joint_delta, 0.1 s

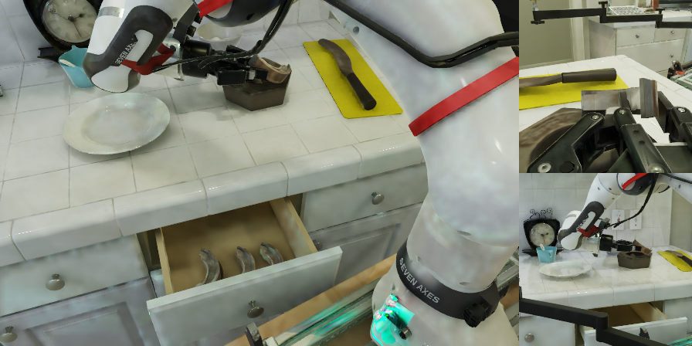R joints 22 56 -4 -73 -42 57 -35, 511 -21 303, -58 -81 -11, -81 58 1, 29. Camera -130 374 714, 62 -38 -69, -51 -86 1

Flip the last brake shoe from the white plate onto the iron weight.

R501505500504494498503472
